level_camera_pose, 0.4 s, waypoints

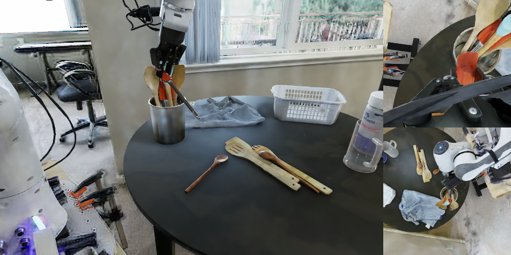R -94 203 786, -28 93 24, 63 -1 78, 35. Camera 495, -1 46 89, 100 2 0
R477551447472593524563499578035

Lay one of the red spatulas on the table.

R500577423499600503571499570000
